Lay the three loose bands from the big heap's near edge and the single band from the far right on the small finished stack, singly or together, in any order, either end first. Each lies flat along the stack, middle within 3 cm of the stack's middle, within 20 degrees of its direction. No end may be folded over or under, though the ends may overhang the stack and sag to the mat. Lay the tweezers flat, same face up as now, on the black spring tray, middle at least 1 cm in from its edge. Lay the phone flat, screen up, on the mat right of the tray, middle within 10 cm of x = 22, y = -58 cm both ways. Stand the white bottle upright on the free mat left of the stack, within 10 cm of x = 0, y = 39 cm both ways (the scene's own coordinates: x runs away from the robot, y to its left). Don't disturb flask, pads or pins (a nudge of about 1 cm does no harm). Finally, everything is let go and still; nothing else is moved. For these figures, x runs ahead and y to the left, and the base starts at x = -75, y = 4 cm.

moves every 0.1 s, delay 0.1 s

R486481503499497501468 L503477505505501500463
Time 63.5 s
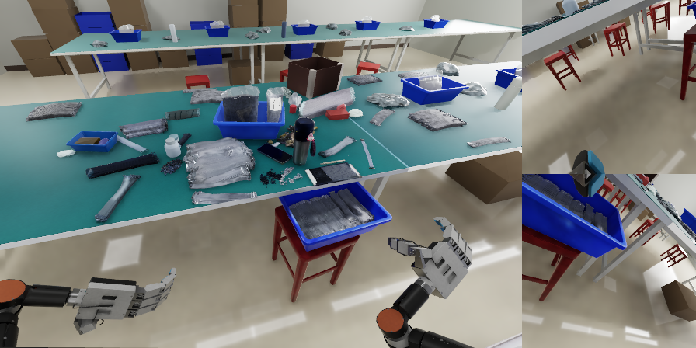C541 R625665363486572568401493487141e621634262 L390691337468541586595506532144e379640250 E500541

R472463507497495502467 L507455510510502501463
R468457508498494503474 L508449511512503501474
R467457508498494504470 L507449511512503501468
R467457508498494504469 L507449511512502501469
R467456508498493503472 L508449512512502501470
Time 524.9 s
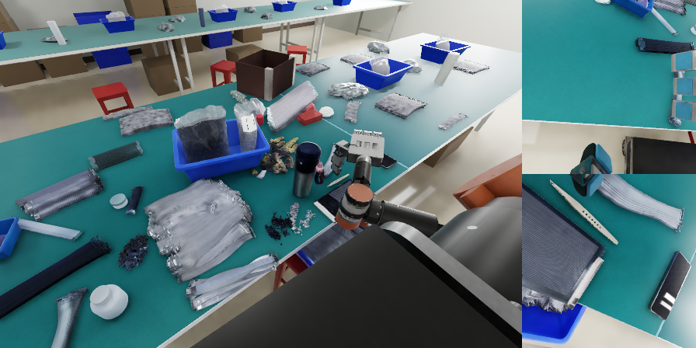C543 R583644413507599509418511444140e620630322 L350615207469594515526493596102e352540127 E468544

R490513493499502500500e488505497
R470534478499504500500e468514490
R463534475500503500500e464514487
R480516486e481507493
R495503497
hold
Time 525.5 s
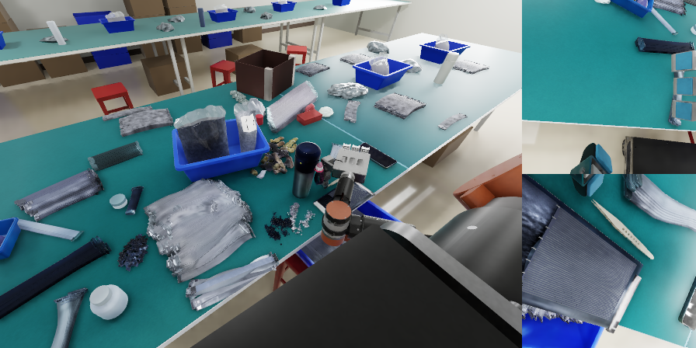C543 R573654405507599508415510448140e610634318 L350615207469594515526493596102e352540127 E468544

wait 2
R500502500
R500503500
R500503500
hold
R500502500
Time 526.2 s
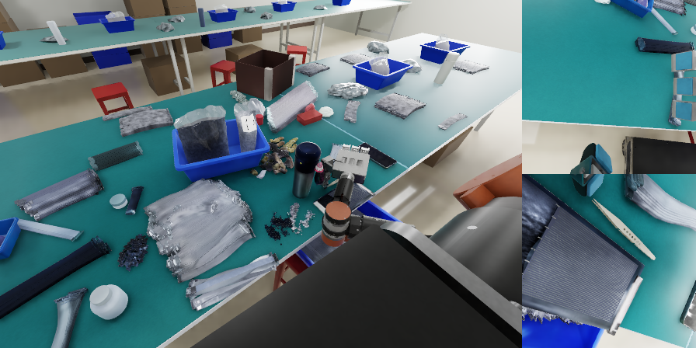C543 R573655406507599508415510448140e610634318 L350615207469594515526493596102e352540127 E468544

R500502500
R500502500
R500502500
R500502499
R500502499
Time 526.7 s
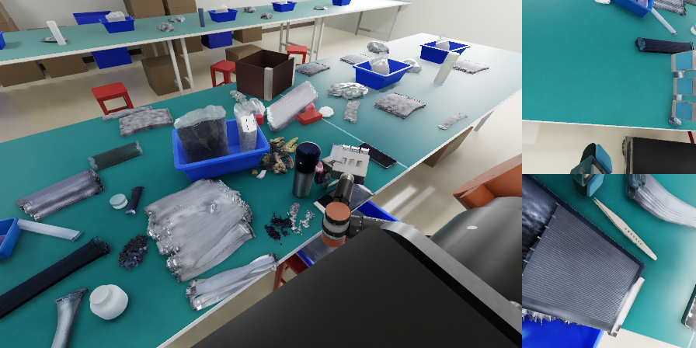C543 R573656406507599508415510448140e610634318 L350615207469594515526493596102e352540127 E468544

hold
R500502500
hold
R500502500
hold
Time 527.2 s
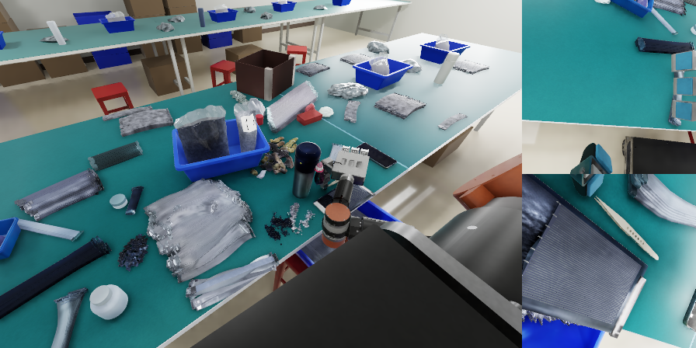C543 R573657405507599508415510448140e610634318 L350615207469594515526493596102e352540127 E468544

hold
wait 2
R500499500
R500498500
hold
hold
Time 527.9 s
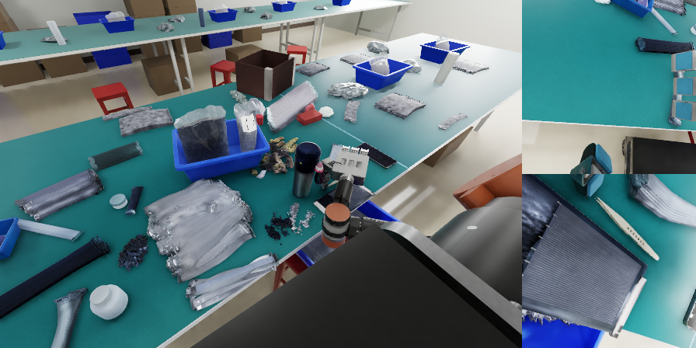C543 R573657405507599508415510448140e610634318 L350615207469594515526493596102e352540127 E468544

hold
R500499501
R499499501
R504500503
R510500506
R508500505
R507500505
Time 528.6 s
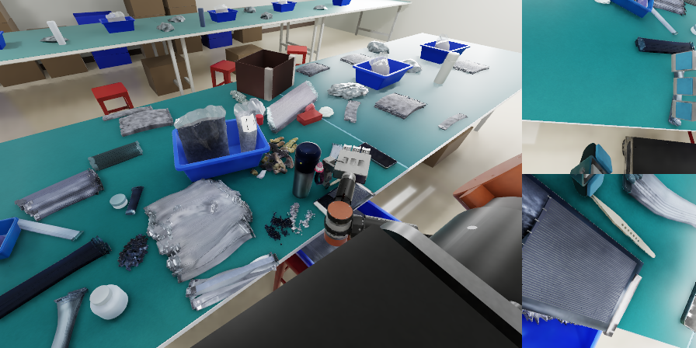C543 R575656407507599508415510448140e612634318 L350615207469594515526493596102e352540127 E468544

R509500506
R509500505
R508500505500501500500
R507500505
R507500504
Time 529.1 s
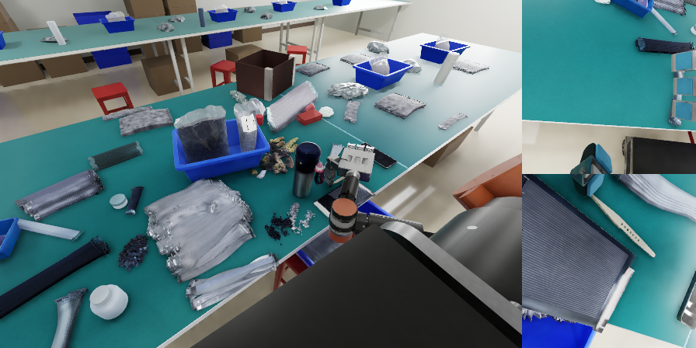C543 R579656410507599508415510448140e615633319 L350615207469594515526493596102e352540127 E468544

R506500504
R505500503
R505500503
R505500503
R505500503
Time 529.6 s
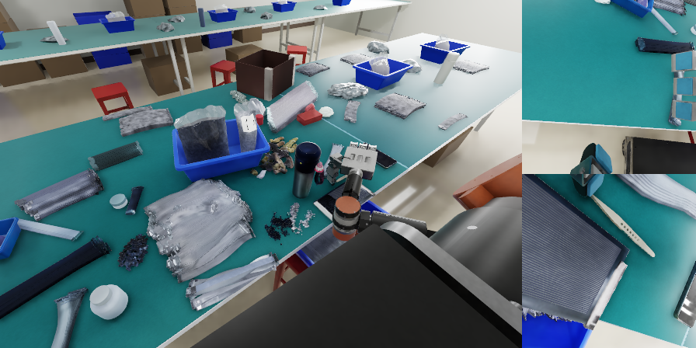C543 R582656411507599508415510448140e617632319 L350615207469594515526493596102e352540127 E468544

R504500502
R503500502
R502500502
R502500502
R503500502
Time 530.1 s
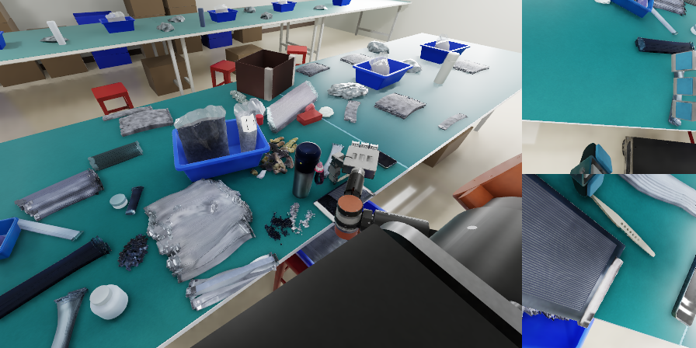C543 R584656412507599508415510448140e618632319 L350615207469594515526493596102e352540127 E468544

R503500502
R502501501
R502501501
R502500501
R502500501
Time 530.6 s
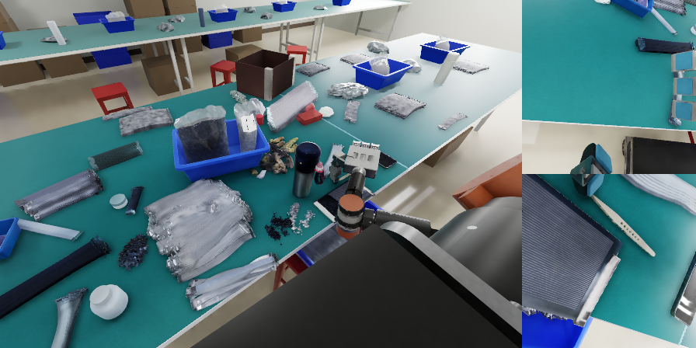C543 R585656413507599508415510448140e619631320 L350615207469594515526493596102e352540127 E468544

R502500501
R502500502
R502500502
R502500501
R502500501
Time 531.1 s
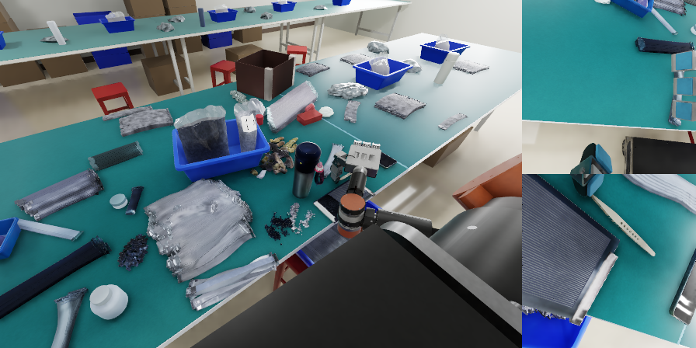C543 R586656414507599508415510448140e620631320 L350615207469594515526493596102e352540127 E468544

R502500501
hold
hold
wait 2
R504500504
R508500508
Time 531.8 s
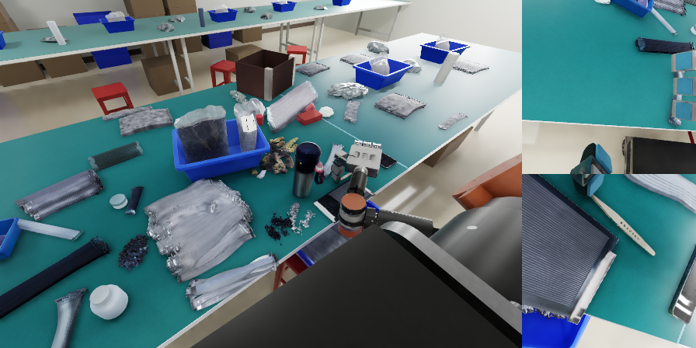C543 R587656414507599508415510448140e620631320 L350615207469594515526493596102e352540127 E468544

R511500509
R511500507
R507500504
R506500504500502500500
R508500505
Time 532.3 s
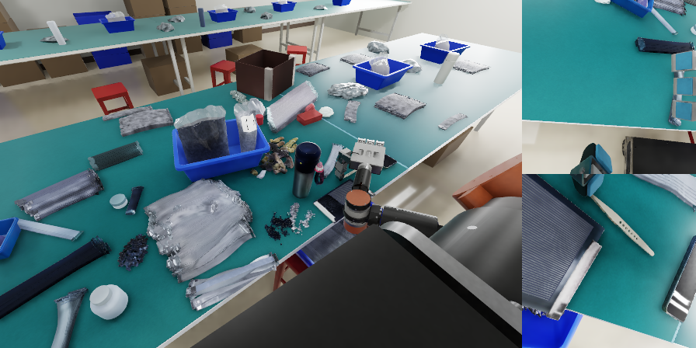C543 R591656418507599508415510449140e623629321 L350615207469594515526493596102e352540127 E468544

R507500505
R507500504500501500500
R506500504
R506500504500501500500
R505500503
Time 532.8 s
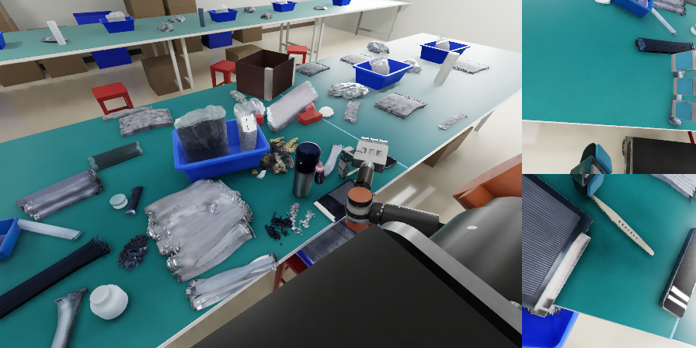C543 R595656420507599508414510451140e624629322 L350615207469594515526493596102e352540127 E468544

R504500503500501500500
R504500503
R504500503500501500500
R504500502
R503500502
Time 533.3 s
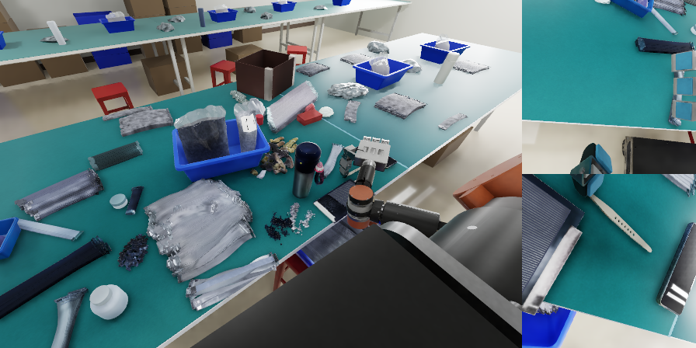C543 R597656422507599508413510452140e624628322 L350615207469594515526493596102e352540127 E468544

R503500502500501500500
R503500501
R502500501
R502500501
R502501502
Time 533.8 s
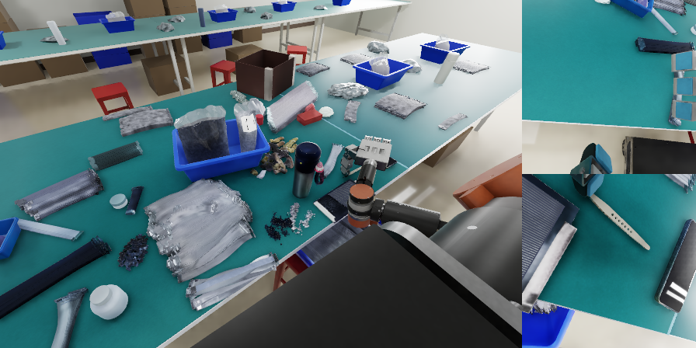C543 R599656422507599508412510453140e625628322 L350615207469594515526493596102e352540127 E468544

R502501502500501500500
R502500501
R502500501
R502500501
R502500501500501500500
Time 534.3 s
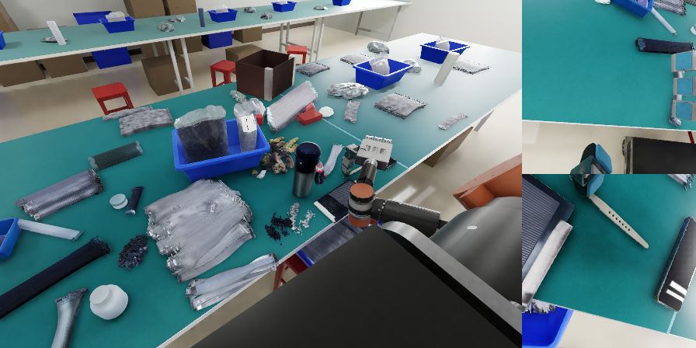C543 R600656423507599508412510454140e625628323 L350615207469594515526493596102e352540127 E468544

R502500501
R502500502
R502500502
hold
hold
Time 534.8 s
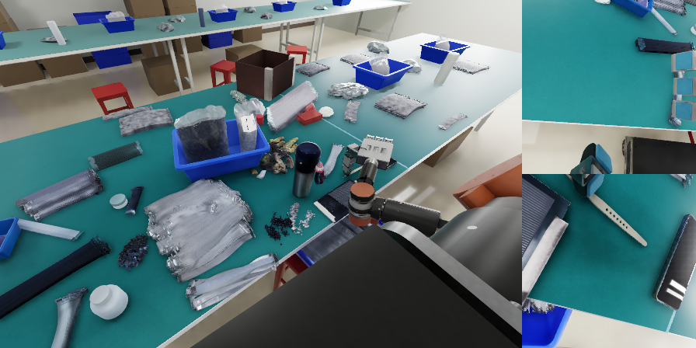C543 R601656424507599508412510454140e625628323 L350615207469594515526493596102e352540127 E468544

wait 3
R501498500
R501495500
R497497498
R493499497
R493500496500499500500
